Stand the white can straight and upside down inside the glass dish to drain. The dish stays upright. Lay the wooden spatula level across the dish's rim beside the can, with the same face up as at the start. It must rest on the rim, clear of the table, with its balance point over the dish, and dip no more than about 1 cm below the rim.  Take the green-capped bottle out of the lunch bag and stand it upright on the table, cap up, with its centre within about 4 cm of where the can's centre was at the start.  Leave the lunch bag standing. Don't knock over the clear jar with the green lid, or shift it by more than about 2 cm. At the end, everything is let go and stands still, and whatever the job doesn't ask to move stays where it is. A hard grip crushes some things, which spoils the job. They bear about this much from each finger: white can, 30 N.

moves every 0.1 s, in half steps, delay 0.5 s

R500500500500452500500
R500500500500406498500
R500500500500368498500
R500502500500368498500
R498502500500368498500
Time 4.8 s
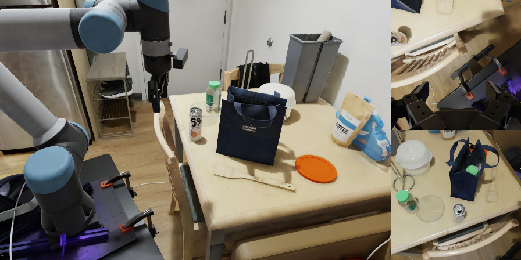C535 R474593416500600502487502401085

R498502500500368498500
R498502500500368498500
R498504498500368498500
R498502498500370498500
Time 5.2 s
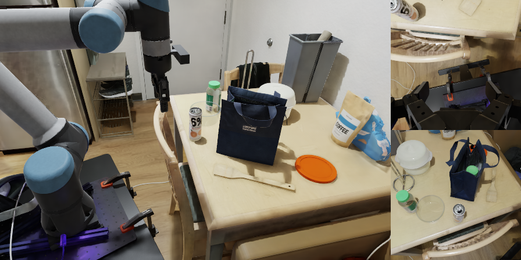C535 R474593416500600502542502409085

R498502500500370498500
R498502500500368498500
R498504500500368498500
R498504500500368498500
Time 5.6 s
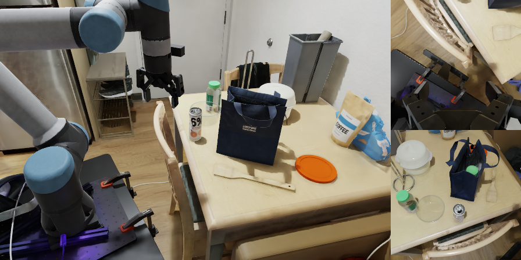C535 R474593416500600502595500470085

R498502500500370498500
R498504500500416498500
R498504500500464500500
R498504500
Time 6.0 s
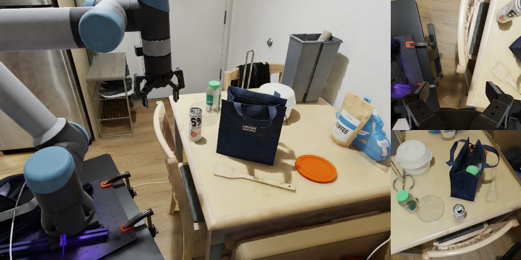C535 R474593416500600502587499549085

hold
hold
hold
R494508503501498504500
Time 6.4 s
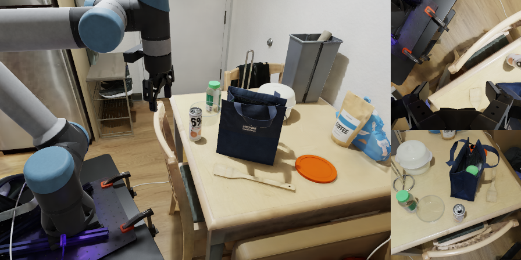C535 R474593416501600502537498593085

R484526514506492517500
R470550532515484536500
R454570551528478555500
R440574567539476567500
R432566578551480576500
R433550588561486580500
R446528594570500581500
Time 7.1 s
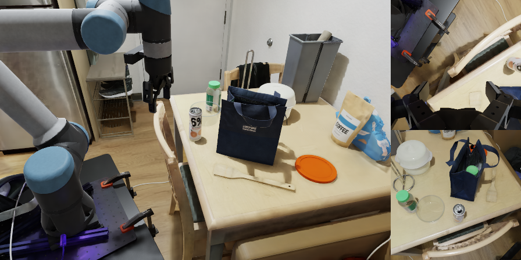C535 R473596417494600505535498594085

R469506597576514581500
R499492597575530577500
R534488590568542569500
R567494580557554561500
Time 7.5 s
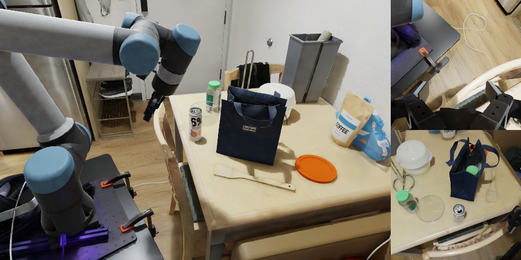C535 R462608430453584525525485596085

R589508565543560553500
R600524549530562544500
R598538535519556538500
R586546523510546531500
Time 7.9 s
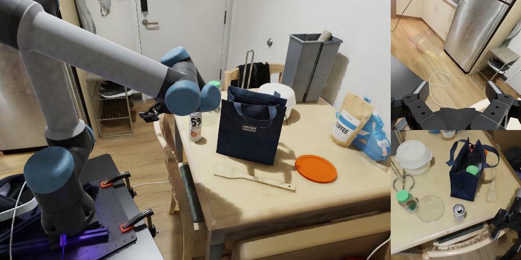C535 R457609447427533560548461579085

R566544513503536524500
R541532507500522514500
R518514502499510506500
R504504501
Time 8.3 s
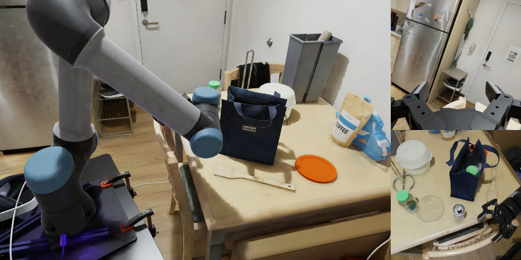C535 R473611459451493587583466544085

hold
hold
hold
hold
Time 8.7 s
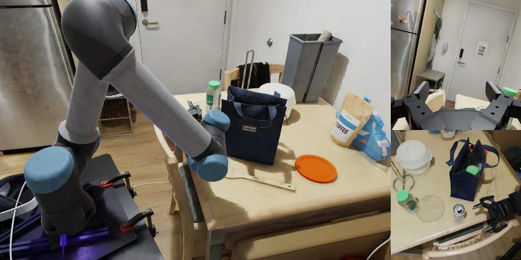C535 R484617461471485595594477525085

R504502501502502500500
R517508506501508504500
R534516514501516508500
R549530520495524511500
R560548524492530513500
R564568524484530514500
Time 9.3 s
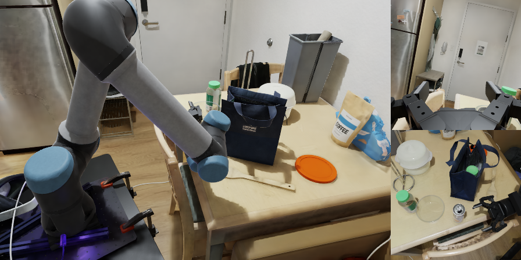C535 R484617461471485595594477525085

R561586520478528515500
R551598515472522516500
R536604511468516514500
R521602509468508514500
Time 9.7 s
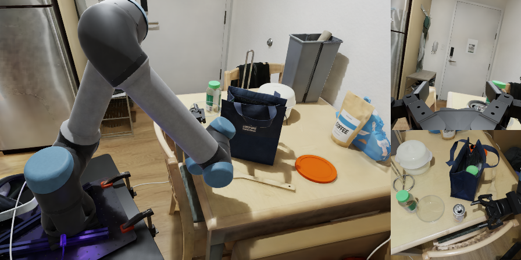C535 R490621464483485597597482515085

R507592505471500512500
R498574500477496509500
R496546499485496506500
R498522500492498503500
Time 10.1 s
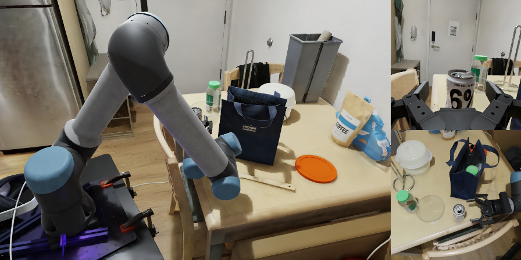C535 R501636467500499600600492500085

R498506502
hold
hold
hold
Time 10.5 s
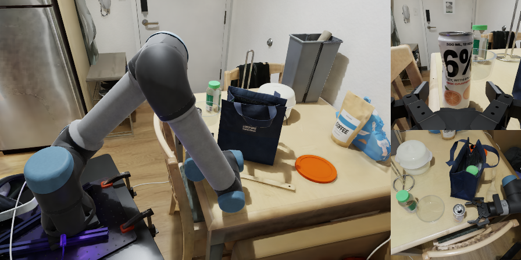C535 R502651467501515599600499499085

R500504512
R499510522500498500500
R498512531
R499510524500496498500
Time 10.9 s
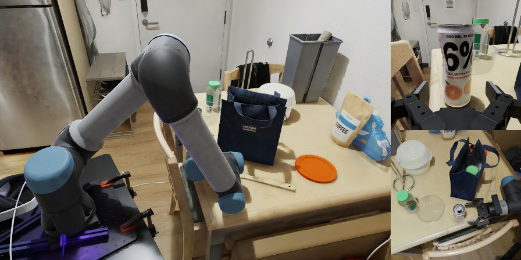C535 R502653467500518598600500500085

R499510524
R501512524
R500516528
R500516528
R500514530
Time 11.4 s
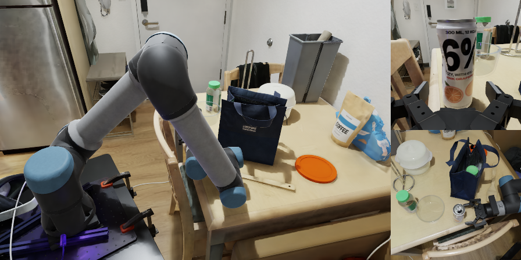C535 R502655471499518598600500501085

R500514530
R500512526
R498506516500500500488
R499500508500500500488
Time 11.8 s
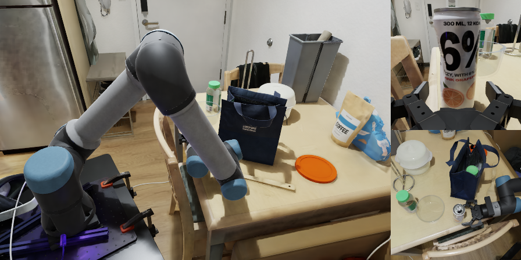C535 R502658476498518598600500502085

R500498502500500500469
R500498500500500500480
R500498498500500500482
hold
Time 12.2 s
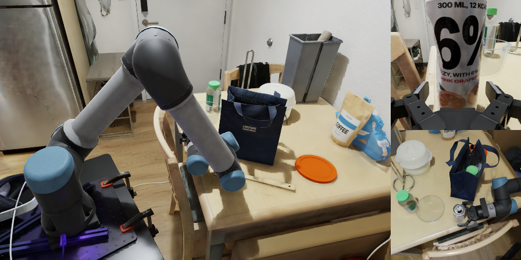C535 R502660481498518598600500502085

R498486498
R496474501
R496476501
R496478503501502508500
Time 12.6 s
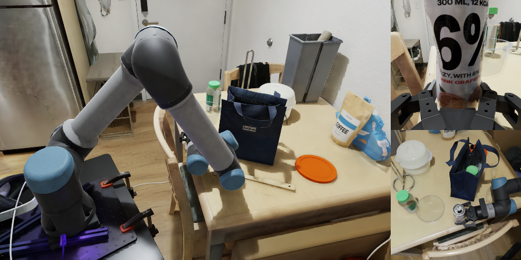C535 R502660481498518598600500502055

R494476503500504516500
R494478503500502514500
R494478503499504522500
R493476505499506534500
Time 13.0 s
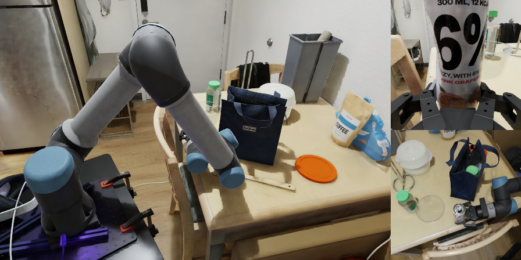C535 R501658481498518598600500502054

R491468507498508547500
R491468509498508547500
R493470509500508546500
R493468511500508546500
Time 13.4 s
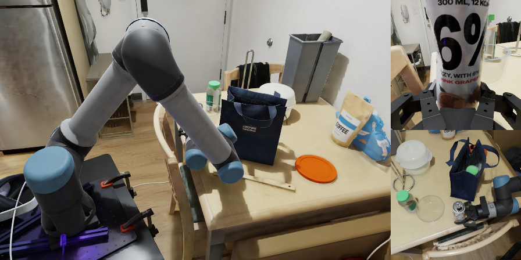C535 R501654481498517598600507501054

R493470511500508546500
R491470511498508547500
R492472513498508547500
R492470513498508547500
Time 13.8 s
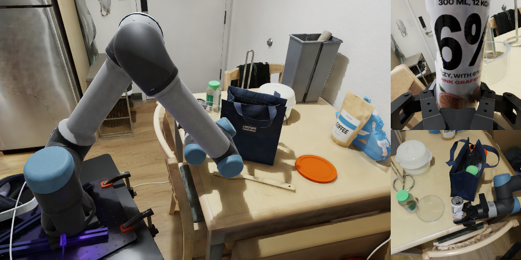C535 R499649483498518598594533496054

R492470515500510546500
R492472515500510546500
R492474515500510544500
R492474515498508545500
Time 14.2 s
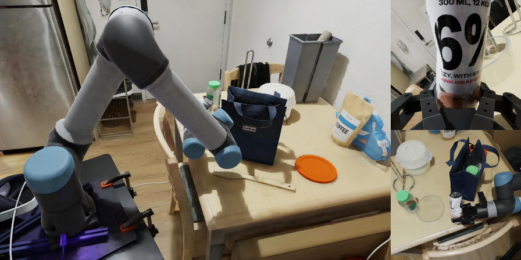C535 R498644485498517598580559491054

R492472517498510545500
R490474517500510546500
R493474519500510544500
R493476519500510544500
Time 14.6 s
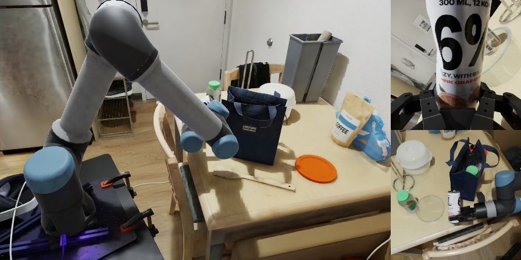C535 R497639487499517599559579487054

R493474519500510544500
R491474519500510546500
R491476519500508546500
R493478521500508544500
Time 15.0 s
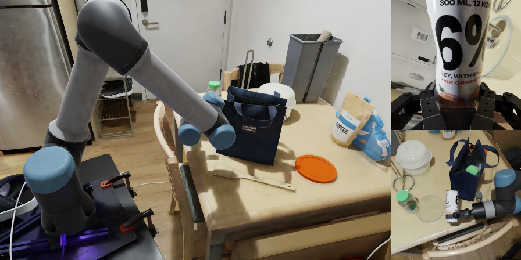C535 R496634490500517598534593484054

R493478523502510544500
R493476523502510544500
R493476523500510544500
R493478523500510544500
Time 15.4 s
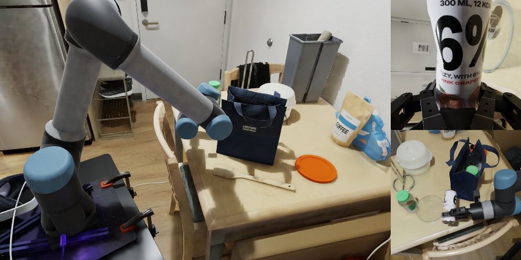C535 R495630493501517598505598482054

R493478525500510544500
R491478525502510546500
R493480525502510544500
R491480525502510544500
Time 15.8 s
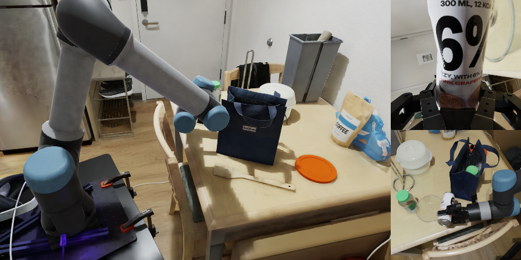C535 R493626497502517598477596484054

R494480527502510544500
R494480527502510546500
R494480529502510544500
R494480529502510544500
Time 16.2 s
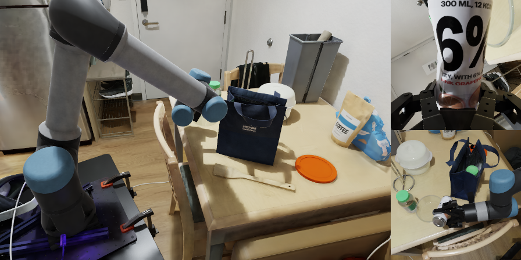C535 R492622502503518598450585486054

R494486519502506528500
R499492508502502512500
hold
hold
